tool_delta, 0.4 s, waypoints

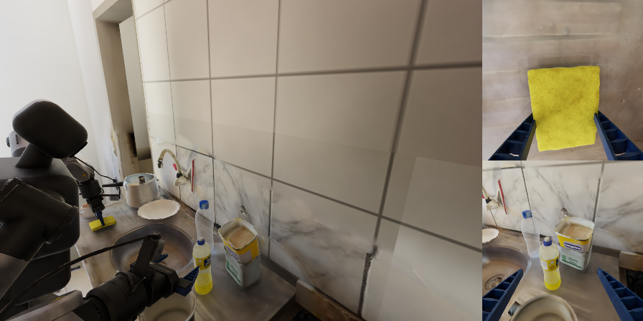R -163 444 499, 38 27 89, 92 3 -40, 101. L -735 670 1052, 18 98 -3, 68 -15 -72, 69. Camera 698, 0 30 95, 100 0 0

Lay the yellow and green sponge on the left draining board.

L499498504500499500523
